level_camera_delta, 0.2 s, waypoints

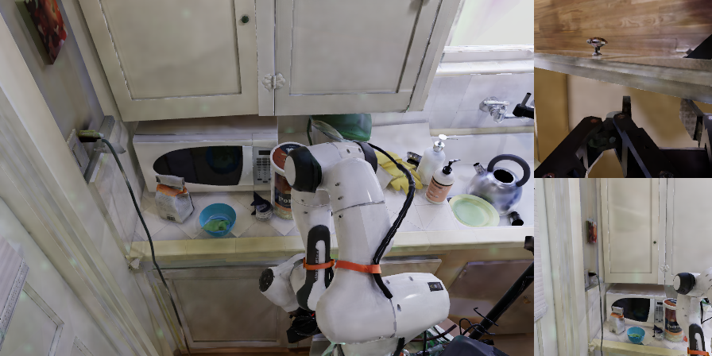R 219 1301 539, 65 75 -10, -76 65 -4, 50. Camera 1077, 0 73 68, 100 0 0

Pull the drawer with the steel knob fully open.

R501500492499502500499
